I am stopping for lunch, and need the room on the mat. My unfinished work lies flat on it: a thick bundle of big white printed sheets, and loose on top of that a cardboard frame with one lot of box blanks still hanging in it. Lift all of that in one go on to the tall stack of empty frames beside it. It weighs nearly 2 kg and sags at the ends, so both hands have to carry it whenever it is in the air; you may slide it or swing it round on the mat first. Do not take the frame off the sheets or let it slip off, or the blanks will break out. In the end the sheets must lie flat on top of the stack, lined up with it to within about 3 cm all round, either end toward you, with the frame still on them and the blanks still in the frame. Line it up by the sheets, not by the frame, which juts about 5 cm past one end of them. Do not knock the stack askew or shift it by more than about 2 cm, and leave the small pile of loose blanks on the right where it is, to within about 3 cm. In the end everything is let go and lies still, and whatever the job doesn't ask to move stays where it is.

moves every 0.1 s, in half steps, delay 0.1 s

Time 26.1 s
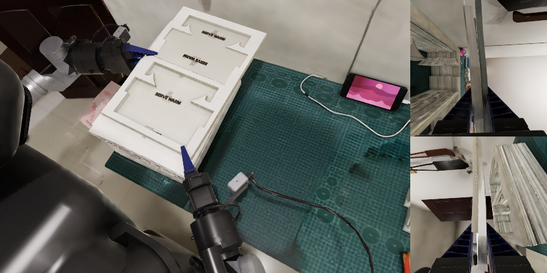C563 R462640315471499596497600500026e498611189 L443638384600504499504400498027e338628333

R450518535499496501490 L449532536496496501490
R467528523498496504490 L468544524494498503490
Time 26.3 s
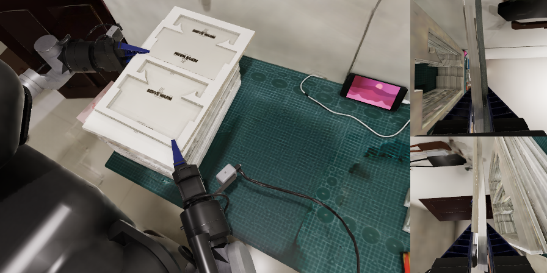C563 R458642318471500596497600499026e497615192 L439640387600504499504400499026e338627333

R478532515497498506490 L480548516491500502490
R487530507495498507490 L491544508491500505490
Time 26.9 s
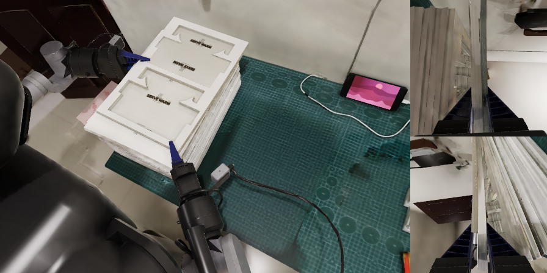C563 R455650321470504595492599494025e496620195 L435651389600509500509400504025e341628335

R497494500
R497494500
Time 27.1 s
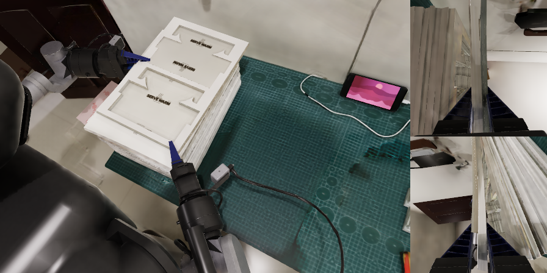C563 R455650321470503595492599494025e496620195 L435651389600509500509400504025e341628335

R497494500
R497494500
R497496500
hold
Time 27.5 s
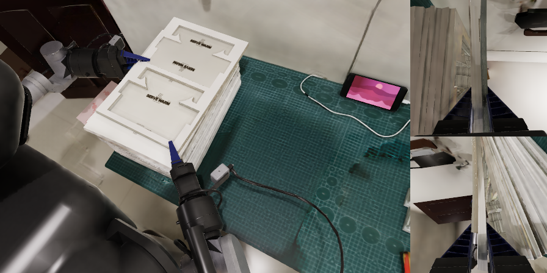C563 R455650321470503595492599494025e496620195 L435651389600509500509401505025e340627335

hold
L500502500499500514508
L500502500502502528500
L501504499507502534520
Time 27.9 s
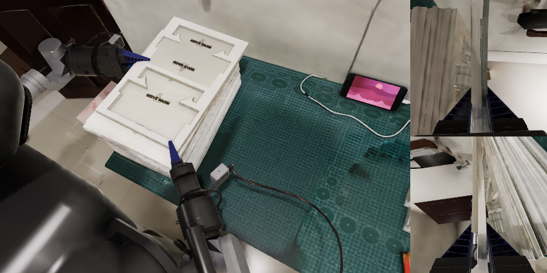C563 R455649321470503595491599494025e496620195 L435651390598518499518402505027e337624336

L503504497507502534518
L503504494507504531532
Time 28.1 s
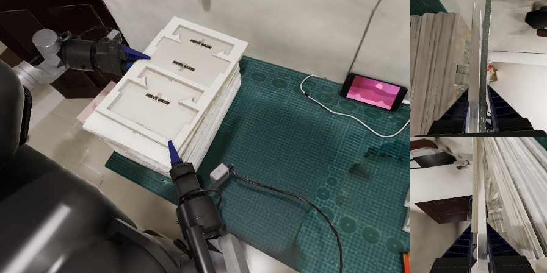C563 R455650321470503595491599494025e496620195 L435651390595530500530405504045e334619338

L502506493506504533523
L487508495505502526519
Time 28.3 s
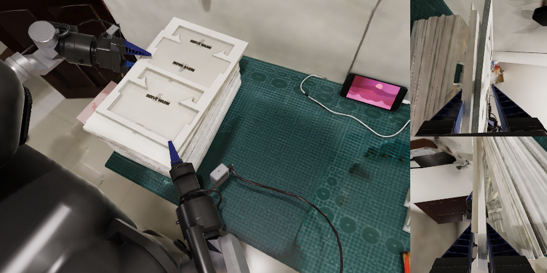C563 R455650321470503595491599494025e496620195 L435651390591541500541409502067e332614341

L473506498504502516508
L459512503501502510500
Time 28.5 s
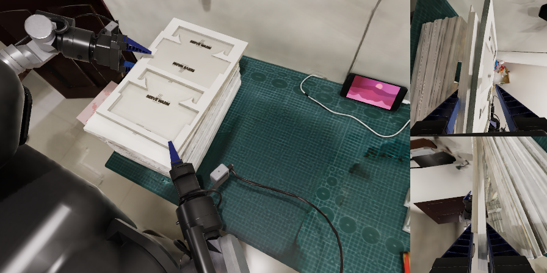C563 R454650321470503595491599494025e496620195 L433650391589545501545411500075e330611342

L447516505
L443516509
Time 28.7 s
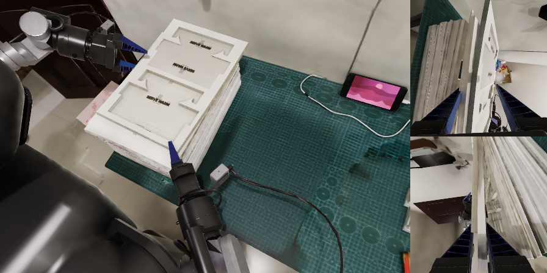C563 R455650321470504595492599494025e496620195 L429649391589546500546411499076e328610342

R501496501 L442516508
R500494503497498497486 L445518505498500504504
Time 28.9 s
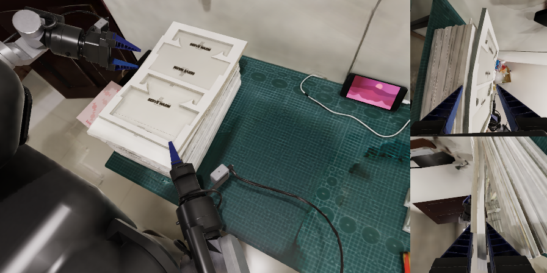C563 R455651321470504595492599493026e496620195 L424649393589545500545411499076e327609341

R498494504492498494486 L449516504
R497496506483498488509 L455512501498500504512
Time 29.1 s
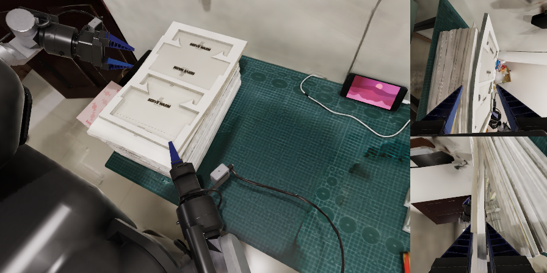C563 R454651321469508595494599490026e498619195 L420648394589545500545411499078e325608340

R498498507478498482510 L457510501498500504510
R498496507477498481530 L460508501497500506515
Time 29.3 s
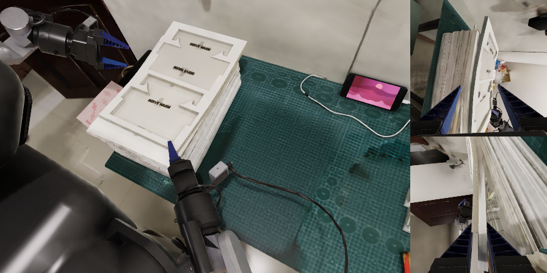C563 R454651321469518593500598481035e501617196 L416647395589545501545411499087e324607340

R498498507477498484522 L460508501497500506510
R506502500481498485525 L460504498498500504511
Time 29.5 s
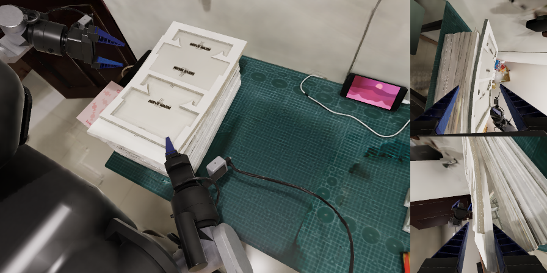C563 R454651322470527591505596473057e505616198 L413645395589545501545411499096e323606339

R510504493482498487515 L459502497498500504507
R528506480489500491508 L461496496497500506500
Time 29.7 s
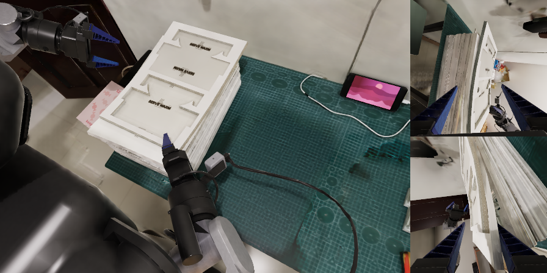C563 R454651321470534589509594467071e508613199 L410643396590545501545410499102e322604339

R538502470 L459492494497500506500
R547510462 L458490493
